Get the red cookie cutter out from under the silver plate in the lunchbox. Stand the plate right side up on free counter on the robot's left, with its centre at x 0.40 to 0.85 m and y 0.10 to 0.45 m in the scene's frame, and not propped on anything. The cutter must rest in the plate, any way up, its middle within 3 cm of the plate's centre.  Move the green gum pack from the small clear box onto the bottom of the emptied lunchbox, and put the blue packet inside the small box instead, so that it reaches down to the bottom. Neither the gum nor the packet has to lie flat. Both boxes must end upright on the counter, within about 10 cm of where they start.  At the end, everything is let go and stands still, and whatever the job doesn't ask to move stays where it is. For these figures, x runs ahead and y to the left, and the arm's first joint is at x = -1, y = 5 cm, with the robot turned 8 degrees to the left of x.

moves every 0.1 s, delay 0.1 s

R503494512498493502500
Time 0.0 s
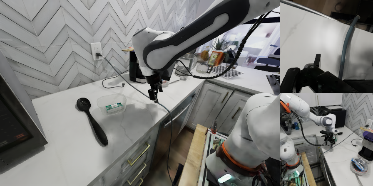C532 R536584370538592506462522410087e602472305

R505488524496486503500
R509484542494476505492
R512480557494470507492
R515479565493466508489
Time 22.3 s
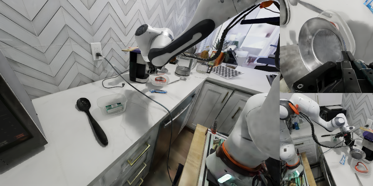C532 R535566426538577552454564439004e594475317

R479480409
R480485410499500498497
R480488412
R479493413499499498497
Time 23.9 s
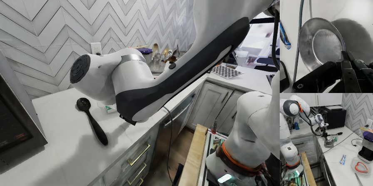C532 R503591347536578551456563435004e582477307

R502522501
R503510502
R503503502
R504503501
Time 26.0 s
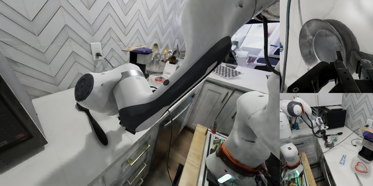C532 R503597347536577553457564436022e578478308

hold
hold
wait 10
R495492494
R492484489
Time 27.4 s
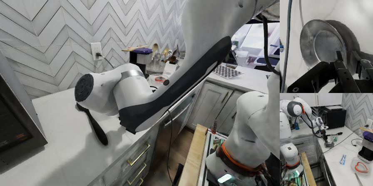C532 R503597347537576553457564436022e579478308

R493469491498499502500
R495457495495498503500
R504443509493496505500
R512433521491495507500
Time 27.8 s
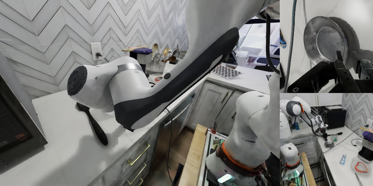C532 R501588346534578552459563434022e583476306

R523435540489495508505
R532442552488495509505
R539458562488494509506
R539473566488493511500
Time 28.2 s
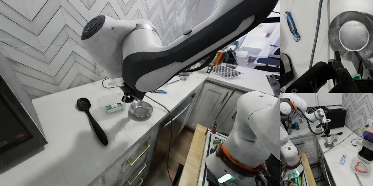C532 R508568363527585545459552425028e599473304

R538486568488492511500
R537494568489492511500
R535500569489492511500
R533504569489493512500
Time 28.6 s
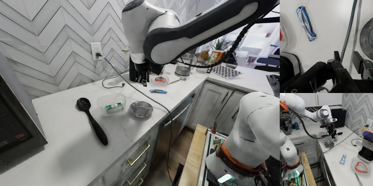C532 R519564382519591537461542418028e608472304

R532507569489493512506
R531509570490493512506
R530511571490493511506
R528514573491493511500
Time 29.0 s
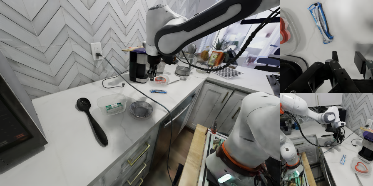C532 R531566403509596526463528411034e610472308

R525515577491493510500
R524517581492494510500
R523519583492494509500
R524521586493494508500
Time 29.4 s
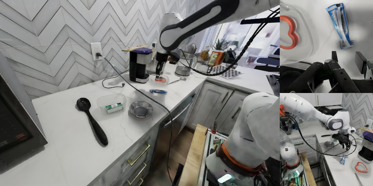C532 R542572424496599513469511406036e603474317

R524523585494494507500
R524525584494494506500
R520525571494495504500
R516523559495496503500
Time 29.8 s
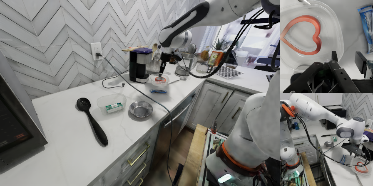C532 R549578442489599506474503404036e593477328

R508516541497498502500
R502508526
R499501515
R499496509
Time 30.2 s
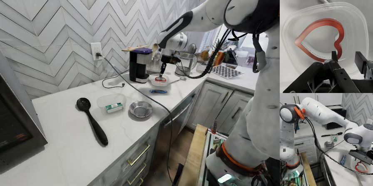C532 R551583451488599503476500403036e586482336

R500495507
R501496506
R502498505
R502500503
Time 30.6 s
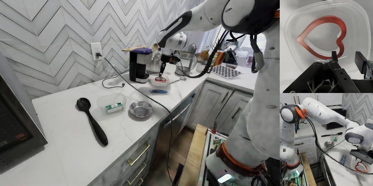C532 R551582452487599503476500403036e586483337

R501501502
R499502501
R499502500
hold
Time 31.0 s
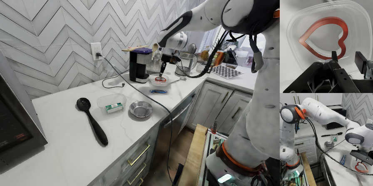C532 R551582452487599503475500403036e586483337

hold
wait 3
R502511500500501500500
R504524500500503500500
R504534500
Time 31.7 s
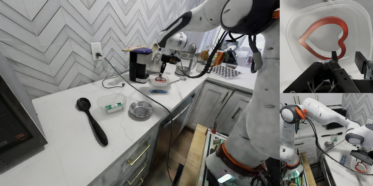C532 R551583452487599502475499403036e585483338

R504540500
R502536501
R501528501
R501516501
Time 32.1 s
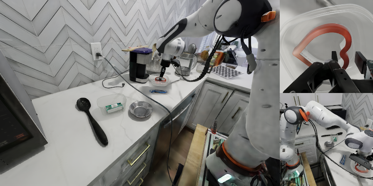C532 R552594452487599501473497404036e583485340

R501507501503500500500
R501502501503500500500
R500501500503500501500
R500501500503500501464
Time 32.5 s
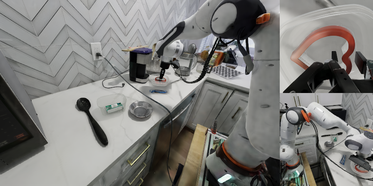C532 R552595452488599501473498404036e582486341

R501501500503500501464
R501501498502500500467
R501500497501500500478
R500499496501500500483
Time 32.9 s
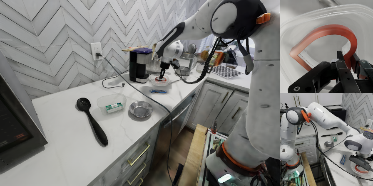C532 R552596453487599503473500404017e582486341

R500499496500500500483
R500499496500500500483
R500499498
hold
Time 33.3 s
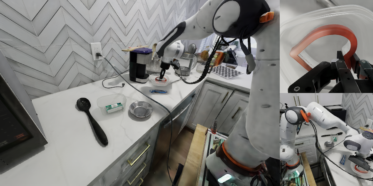C532 R552596452487599504473500404017e583485341

hold
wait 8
R501486501
R501473501
R499456498
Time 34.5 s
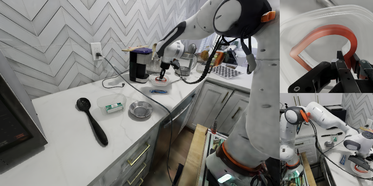C532 R552594453487599505474501403017e584485339

R498444494498500500490
R493439479497499500490
R489438468497497500490
R482446449497496500490
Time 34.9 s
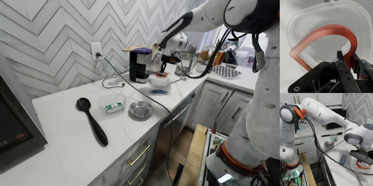C532 R551578451488599506476503403017e589481334

R477453434497495500490
R473466420497495501490
R471475411496494501490
R471483407496494501490
